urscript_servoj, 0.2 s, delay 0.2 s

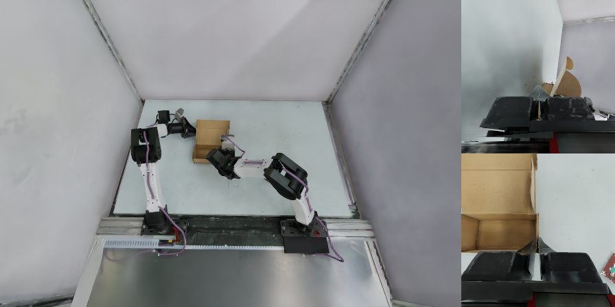R joints 57 118 73 -6 48 41, 346 31 57, 86 -4 -51, -4 -100 1, 8. L joints 6 139 92 -6 63 -32, 501 198 42, 37 -86 -36, 0 -39 92, 0. Camera -179 2 985, 50 2 -87, 1 -100 -1
servoj([0.9997, 2.0596, 1.2793, -0.1025, 0.8400, 0.7241]) # right
rq_move(233) # right
servoj([0.1005, 2.4210, 1.6030, -0.1062, 1.0942, -0.5528]) # left
rq_move(255) # left

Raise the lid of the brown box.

rq_move(255) # right
servoj([0.0741, 2.3340, 1.5663, -0.1450, 1.0519, -0.5991]) # left
